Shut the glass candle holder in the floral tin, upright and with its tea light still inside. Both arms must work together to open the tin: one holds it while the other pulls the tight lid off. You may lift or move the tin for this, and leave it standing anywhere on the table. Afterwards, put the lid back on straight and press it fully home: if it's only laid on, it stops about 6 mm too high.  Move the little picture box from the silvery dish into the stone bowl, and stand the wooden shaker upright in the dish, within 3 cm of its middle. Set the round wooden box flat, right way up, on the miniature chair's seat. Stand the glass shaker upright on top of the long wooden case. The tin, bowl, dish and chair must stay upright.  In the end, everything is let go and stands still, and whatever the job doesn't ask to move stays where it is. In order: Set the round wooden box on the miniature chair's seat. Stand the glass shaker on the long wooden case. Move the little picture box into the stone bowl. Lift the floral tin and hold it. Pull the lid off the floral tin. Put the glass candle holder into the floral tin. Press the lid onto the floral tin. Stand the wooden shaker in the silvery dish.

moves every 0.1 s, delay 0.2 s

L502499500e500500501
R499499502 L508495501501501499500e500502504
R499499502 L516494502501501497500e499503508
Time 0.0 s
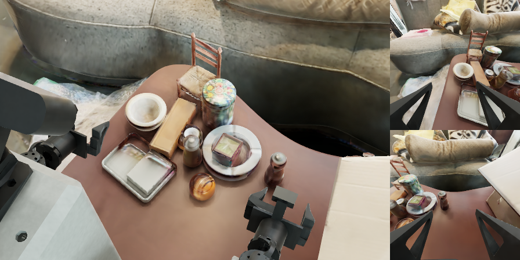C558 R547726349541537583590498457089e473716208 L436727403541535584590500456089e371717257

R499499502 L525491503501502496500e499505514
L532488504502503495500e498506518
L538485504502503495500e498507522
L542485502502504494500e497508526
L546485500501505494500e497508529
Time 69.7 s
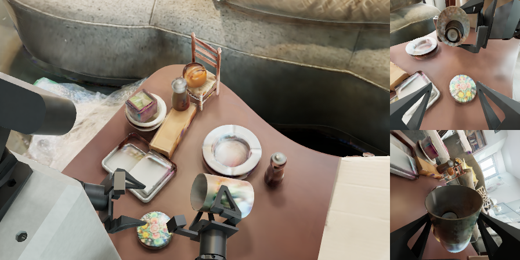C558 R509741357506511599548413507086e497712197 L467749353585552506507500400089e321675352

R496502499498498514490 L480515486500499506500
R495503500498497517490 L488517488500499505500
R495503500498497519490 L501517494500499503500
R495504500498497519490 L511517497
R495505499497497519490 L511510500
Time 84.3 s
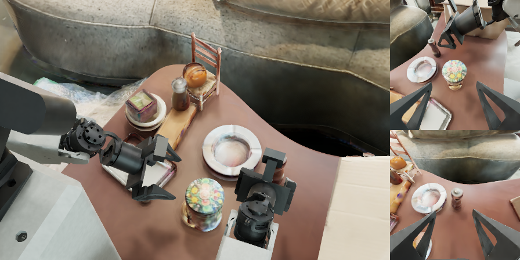C558 R540737368527559576594501466076e486723227 L488725359580560490487501401090e337675367

R507504506
R507502503
R506500501
R506499500e506500499
R506499499e506500499
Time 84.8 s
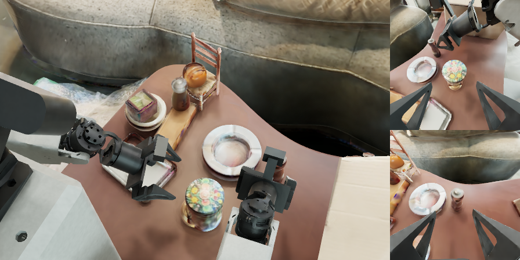C558 R541739370527559576594501466076e487724229 L488725359580560490487501401090e337675367

R504499500
R504500499
R502500500
R502500500
hold
hold
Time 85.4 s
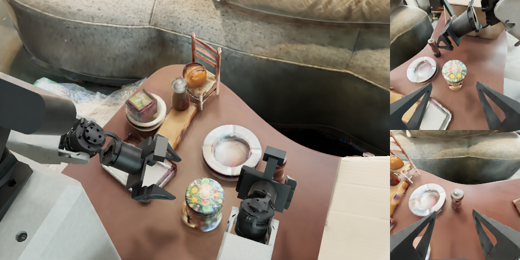C558 R541739370528559576594501465076e488724229 L488725359580560490487501401090e337675367

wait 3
R504507505
R508514511500501499500
R511520516
R511520519
R510520519
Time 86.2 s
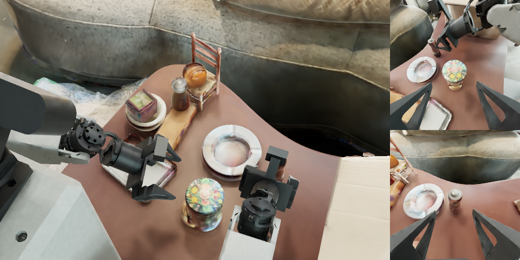C558 R544743372529559575593500464076e489724231 L488725359580560490487501401090e337675367

R509519519
R505518517
R504516516
R502512513
R501509510
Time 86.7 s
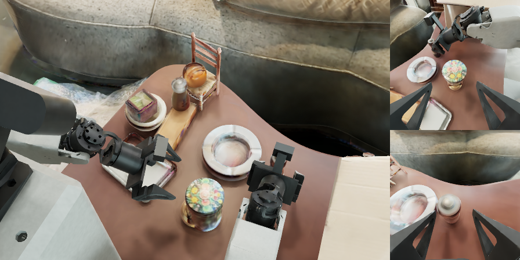C558 R550753380531559575593499463076e492725239 L488725359580560490487501401090e337675367

R498504506500500500460
R497501503500500500460
R497500501500500500460e503500499
R498500500500500500460e504500499
R497500501500499501460
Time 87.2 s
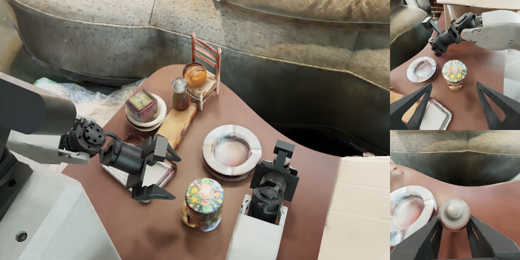C558 R551756383531559575593499463041e494725242 L488725359580560490487501401090e337675367

R499500500500499501460
hold
R500492500
R500485500
R500476500
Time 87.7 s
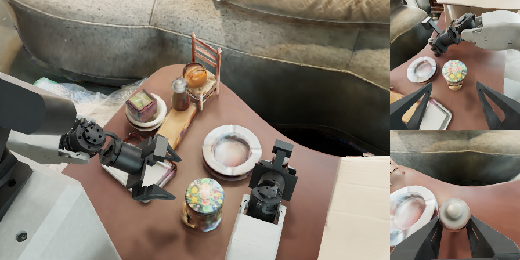C558 R550756384530559575593499463041e494725242 L488725359580560490487501401090e337675367

R500468501
R501470502
R503477502
R502488501
R502495500
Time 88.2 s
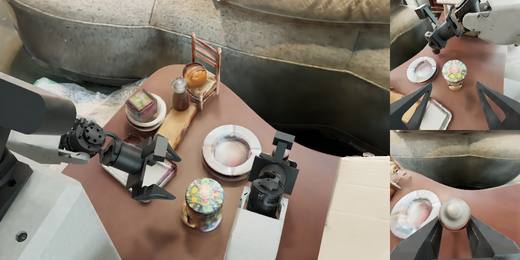C558 R549746384529560575593500464041e495725242 L488725359580560490487501401090e337675367

R501498499
R501498500
R502498500
R501499500
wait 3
R493493505500499500490
R486486510500497500490
R476483517500494500490
R470485522501492500490
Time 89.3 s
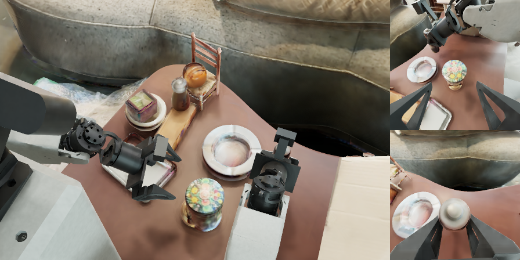C558 R549743384529560574593499464041e495725243 L488725359580560490487501401090e337675367

R472489520501493500490
R474496519500493499490
R472501520500493499490e510499511
R470502520500492500490
R474510519500493500490
